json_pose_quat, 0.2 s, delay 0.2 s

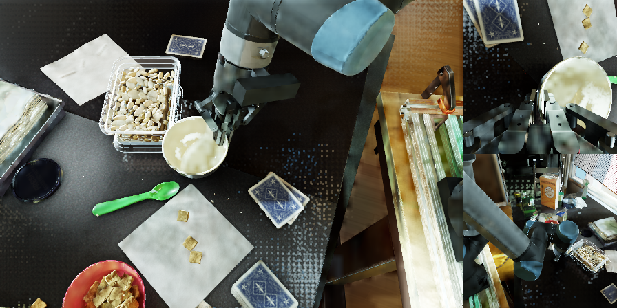R 451 -116 73, 20 31 -93, 82 46 33, 8. Camera 417 169 553, 3 -46 -89, -100 -7 0
{"arm": {"position": [0.451, -0.116, 0.073], "rotation": [0.010, 0.484, 0.855, 0.185], "gripper": 0.008}}

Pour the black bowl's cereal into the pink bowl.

{"arm": {"position": [0.448, -0.118, 0.065], "rotation": [0.015, 0.483, 0.856, 0.186]}}
